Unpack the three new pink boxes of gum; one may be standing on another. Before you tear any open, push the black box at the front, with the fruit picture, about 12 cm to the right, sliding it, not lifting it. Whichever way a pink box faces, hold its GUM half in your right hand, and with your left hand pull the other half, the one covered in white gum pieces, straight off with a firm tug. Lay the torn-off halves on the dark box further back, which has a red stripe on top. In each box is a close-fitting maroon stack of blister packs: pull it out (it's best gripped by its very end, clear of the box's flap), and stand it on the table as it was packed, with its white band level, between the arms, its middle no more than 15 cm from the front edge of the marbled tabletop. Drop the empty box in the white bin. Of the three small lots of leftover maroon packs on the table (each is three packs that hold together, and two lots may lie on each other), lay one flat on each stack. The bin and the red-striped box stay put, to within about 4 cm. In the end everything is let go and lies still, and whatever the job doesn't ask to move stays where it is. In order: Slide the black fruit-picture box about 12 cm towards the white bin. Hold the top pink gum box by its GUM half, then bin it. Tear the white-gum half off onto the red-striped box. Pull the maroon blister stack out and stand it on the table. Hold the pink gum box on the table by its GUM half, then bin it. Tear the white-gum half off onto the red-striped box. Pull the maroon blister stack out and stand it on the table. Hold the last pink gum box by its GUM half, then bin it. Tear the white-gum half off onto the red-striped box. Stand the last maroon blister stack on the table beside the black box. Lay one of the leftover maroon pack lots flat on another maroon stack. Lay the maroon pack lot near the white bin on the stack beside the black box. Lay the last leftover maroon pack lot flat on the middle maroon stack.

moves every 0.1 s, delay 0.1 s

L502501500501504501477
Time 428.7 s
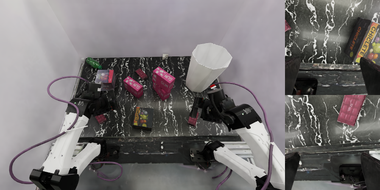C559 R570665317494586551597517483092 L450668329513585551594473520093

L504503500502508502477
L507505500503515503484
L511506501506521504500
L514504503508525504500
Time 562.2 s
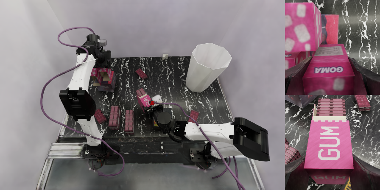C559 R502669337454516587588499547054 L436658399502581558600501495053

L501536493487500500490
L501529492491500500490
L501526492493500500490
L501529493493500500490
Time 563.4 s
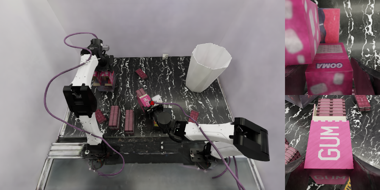C559 R502669337454516587588499547054 L436669398502587550600501495064

L501507497
L501494493
L500482488
L501467479
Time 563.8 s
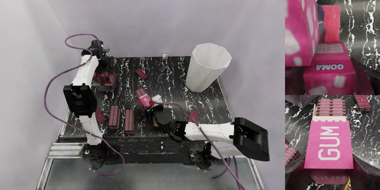C559 R502669337454516587588499547054 L436670397502588548600501495064

L502451472
L514445471502495500520
L525446470503492500520
L534458469501489500514
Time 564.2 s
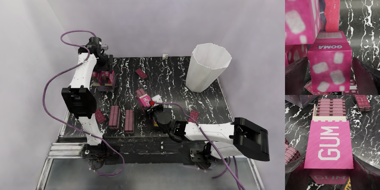C559 R502669337454516587588499547054 L437660392499587549600502498083

L542476470499487500500
L541488472499484500500
L538496472499481500500
L525497477500484500500
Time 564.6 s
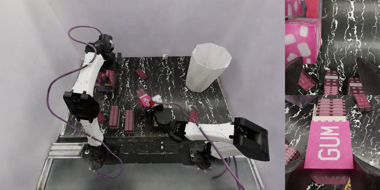C559 R502669337454516587588499547054 L452655385495587549600502506084

L523501478500483500500
L524505478501483500500
L530508476501481501500
L525505481501485501500
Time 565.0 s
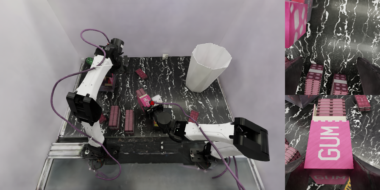C559 R502669337454516587588499547054 L462658379489588547598503518084

L526503483503485500500
L523506482502483501500
L527512479501481501500
L523508482501485501500
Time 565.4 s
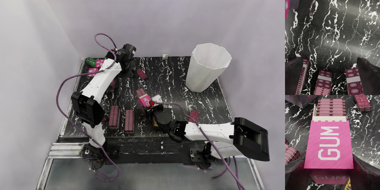C559 R502669337454516587588499547054 L472660375484586548596501529084

L523513481500485502500
L520519481499484503500
L521524480498484505500
L520529478497487505500
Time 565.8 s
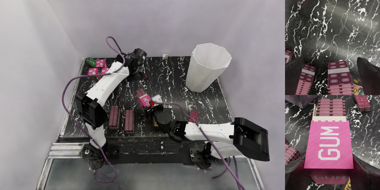C559 R502669337454516587588499547054 L481661371482585549593498537084

L513530480496489505500
L504525483497491505500
L500520487498493505500
L499518489499495505500
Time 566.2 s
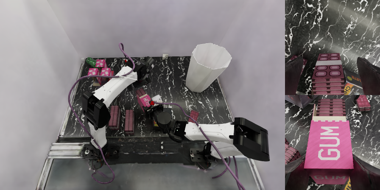C559 R502669337454516587588499547054 L487668365477586546589500545084

L500516490499496504500
L499510494500497504500
L499507495501498503500
L499506495501498503500
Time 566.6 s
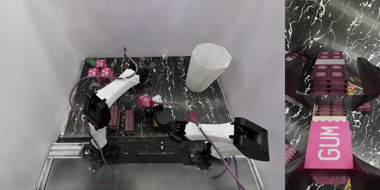C559 R502669337454516587588499547054 L488672363476586544589501546084

L499508493501498503500
L499506493501498503500
L499503494501499503500
L497499496502499503500
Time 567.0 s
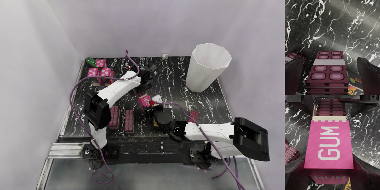C559 R502669337454516587588499547054 L489675361475587543589502546084

L496497497502499503500
L495497497502498503500
L495496497501498503500
L496496496501498503500
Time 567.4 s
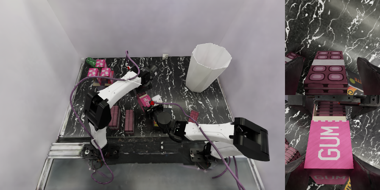C559 R502669337454516587588499547054 L489676362475586544588502547084

L496496496
L496497496
L496497497
L497497499
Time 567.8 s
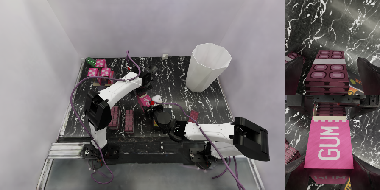C559 R502669337454516587588499547054 L488675361472585544588504548084

L498497499
L500497500
L501497501
L501497502
